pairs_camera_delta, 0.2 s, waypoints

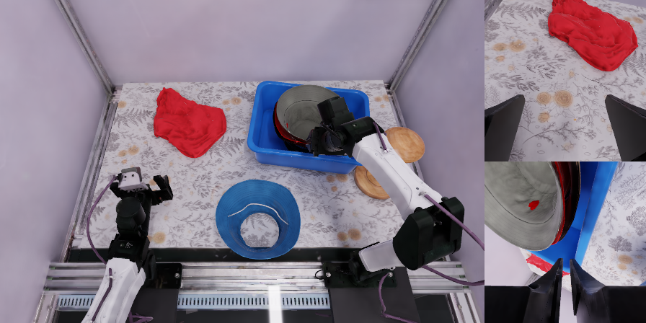R 203 -54 926, 2 2 100, -4 100 -2, 9. L -280 57 960, -7 -77 63, 98 -16 -9, 92. Camera 976, -2 -51 -86

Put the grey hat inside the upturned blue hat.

R: position x=+9 y=-7 z=+5 rotation rx=-0.9 ry=+2.7 rz=+2.6 grip=-1 | L: position x=+0 y=+0 z=+0
